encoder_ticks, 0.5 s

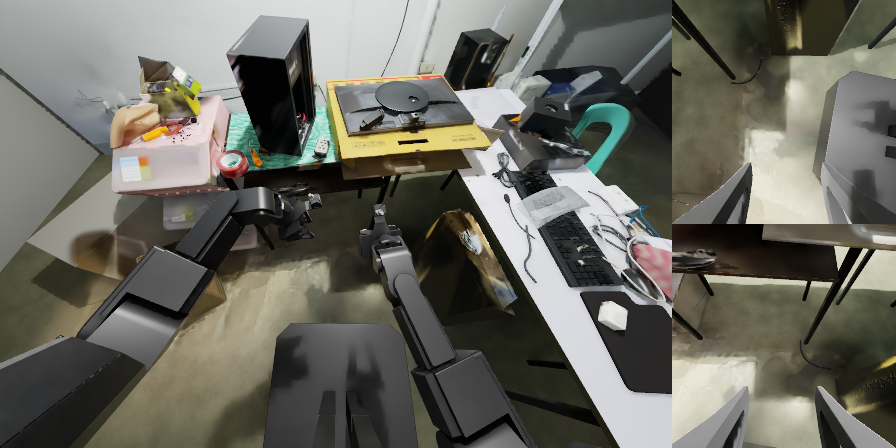R joints 7 -1 20 -97 7 -10 42, 497 -80 83, 75 9 -66, 17 -98 6, 46. L joints 20 -22 -27 80 28 -57 -57, 503 102 90, 11 -53 -84, -98 -21 1, 48. Torso joints 12. Base. Camera 218 27 626, 49 0 -87, 1 -100 1
2125,2035,2277,949,2125,1931,2530,46,2278,1792,1739,2958,2369,1394,1404,48,12,0,0,2048

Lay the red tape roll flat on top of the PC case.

2125,2035,2277,949,2125,1931,2530,46,2278,1792,1739,2958,2369,1395,1404,48,12,24,10,2059
